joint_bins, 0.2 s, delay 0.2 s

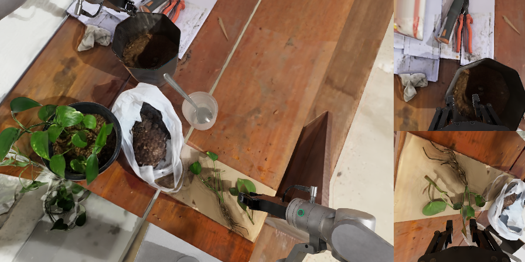R joints 90 57 -119 -120 -50 -22 18, 306 -51 85, 10 59 -80, -36 77 52, 27. L joints -114 48 124 -67 -131 54 22, 599 377 221, 44 0 -90, 1 -100 0, 32. Camera 217 48 769, 28 10 -95, 36 -93 0

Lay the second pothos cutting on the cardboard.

140 144 130 120 132 113 129 99 128 128 128 128 128 128 128 114
